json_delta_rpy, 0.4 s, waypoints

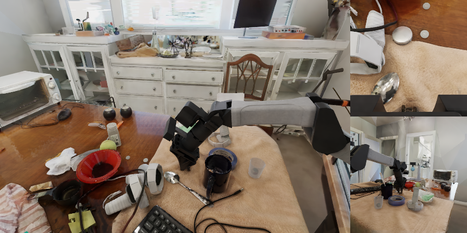R 584 151 20, 50 25 -83, 44 -90 -1, 22. Camera 380 542 489, 45 -73 -51, -85 -52 0

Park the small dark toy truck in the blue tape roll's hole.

{"arm": {"position": {"x": -9.5, "y": -16.9, "z": 72.5}, "rotation": {"roll": 1.1, "pitch": -7.1, "yaw": -0.1}, "grip": 0.00}}
